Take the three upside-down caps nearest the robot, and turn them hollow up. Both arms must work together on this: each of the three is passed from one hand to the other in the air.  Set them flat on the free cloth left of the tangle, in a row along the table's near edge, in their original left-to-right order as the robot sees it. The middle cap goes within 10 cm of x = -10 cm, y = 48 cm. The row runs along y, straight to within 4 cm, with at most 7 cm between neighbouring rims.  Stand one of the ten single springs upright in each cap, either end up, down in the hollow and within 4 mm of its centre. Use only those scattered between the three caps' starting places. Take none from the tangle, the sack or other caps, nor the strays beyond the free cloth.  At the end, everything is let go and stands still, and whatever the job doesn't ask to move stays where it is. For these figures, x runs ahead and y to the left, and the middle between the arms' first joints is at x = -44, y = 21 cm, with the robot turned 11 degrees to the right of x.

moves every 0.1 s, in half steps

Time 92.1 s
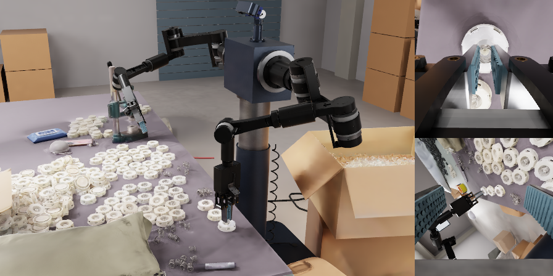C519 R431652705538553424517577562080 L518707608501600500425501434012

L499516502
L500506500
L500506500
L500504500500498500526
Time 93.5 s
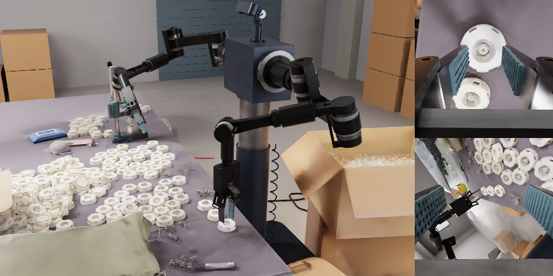C519 R431652705538553424517577562080 L518705607500600500425500434037

L498474499500500500540
L498472499500500500540
L500472500499500502537
L500472500500500500518
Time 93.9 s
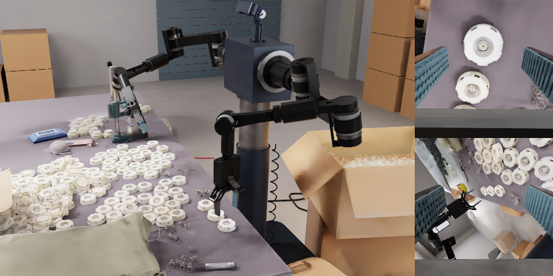C519 R431652705538553424517577562080 L518699607500600500425500434080

L500472500500500500507
L500472500
L500474500
L498486499
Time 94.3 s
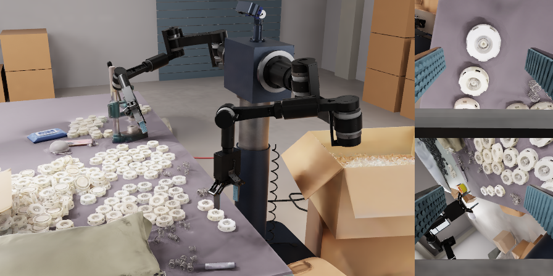C519 R431652705538553424517577562080 L518693607500600500425500433083

L498496499
hold
hold
hold
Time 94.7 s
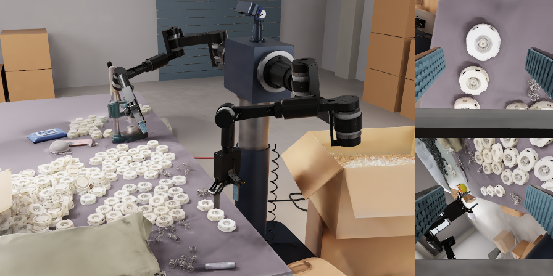C519 R431652705538553424517577562080 L517693607500600500425500434083

hold
hold
hold
hold
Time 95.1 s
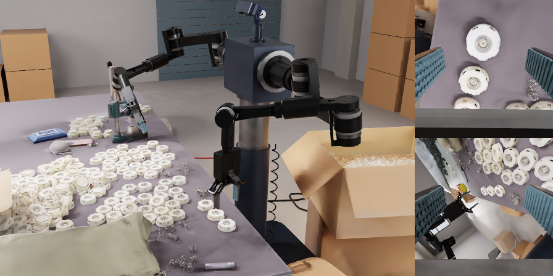C519 R431652705538553424517577562080 L517693607500600500425500434083

hold
hold
hold
hold
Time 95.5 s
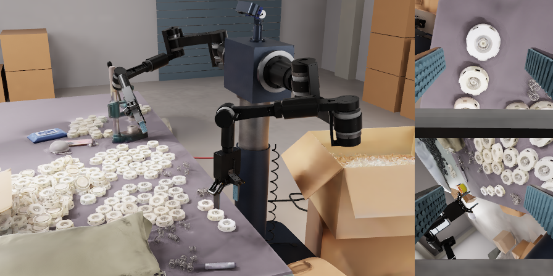C519 R431652705538553424517577562080 L517693607500600500425500434083

done
